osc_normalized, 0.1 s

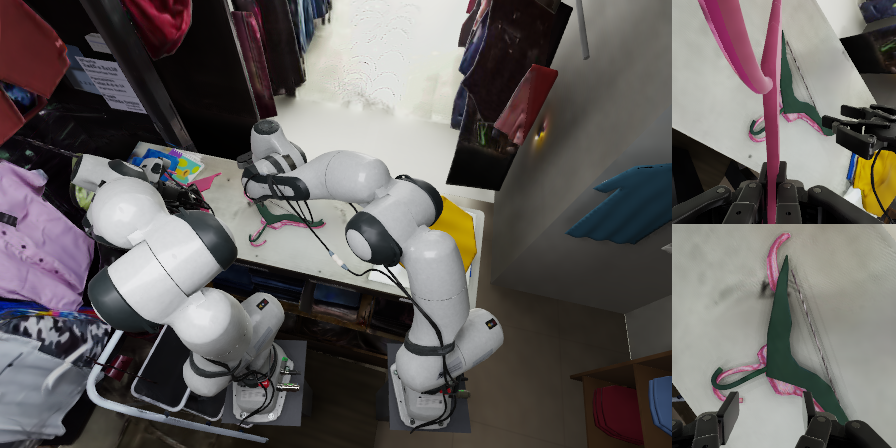R 515 264 140, 0 15 -99, 63 -77 -12, 56. L 415 433 241, 23 -54 -81, 39 -71 58, 9. Camera -171 -3 1184, 50 3 -87, 3 -100 -1

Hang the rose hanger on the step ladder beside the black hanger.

[0.024, 0.036, -0.033, -0.049, -0.002, 0.022, -0.27, -0.061, 0.068, 0.008, 0.004, 0.031, 0.026, 0.99]
